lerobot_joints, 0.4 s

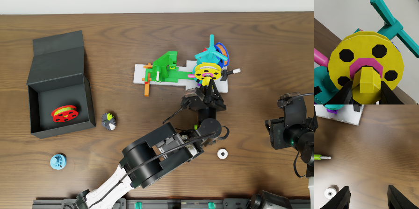R joints -16 52 50 -56 -17 -22, 234 -271 211, 56 12 -82, 19 -98 -1, 38. L joints -59 134 61 75 -53 -43, 386 -112 133, 100 -9 3, -8 -70 71, 24. Camera 42 40 915, 33 2 -94, 0 -100 -2
{"right_j1.pos": -16.4, "right_j2.pos": 52.4, "right_j3.pos": 50.3, "right_j4.pos": -56.4, "right_j5.pos": -16.6, "right_j6.pos": -22.3, "right_grip.pos": 41, "left_j1.pos": -58.8, "left_j2.pos": 133.5, "left_j3.pos": 60.9, "left_j4.pos": 74.9, "left_j5.pos": -53.2, "left_j6.pos": -43.3, "left_grip.pos": 27}

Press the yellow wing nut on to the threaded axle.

{"right_j1.pos": -16.4, "right_j2.pos": 52.4, "right_j3.pos": 50.3, "right_j4.pos": -56.4, "right_j5.pos": -16.6, "right_j6.pos": -22.3, "right_grip.pos": 42, "left_j1.pos": -58.3, "left_j2.pos": 133.4, "left_j3.pos": 61.1, "left_j4.pos": 73.7, "left_j5.pos": -53.1, "left_j6.pos": -43.6, "left_grip.pos": 0}
